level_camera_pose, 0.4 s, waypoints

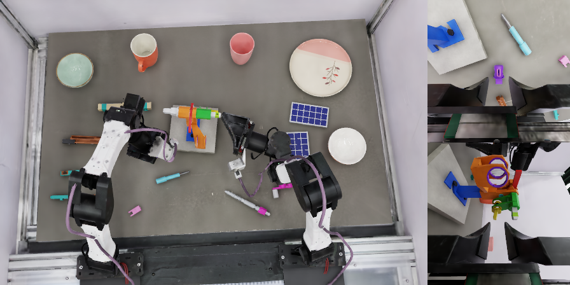R 30 1309 422, -94 -2 34, 2 -100 -1, 33. L -204 1386 349, 41 90 -16, -39 1 -92, 49. Camera 1441, 0 97 26, 100 0 0
R508827356406498534502400499033 L449847337541590484461501408049

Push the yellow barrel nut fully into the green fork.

R501828358406498533502400500034 L449847337541590484461501408050
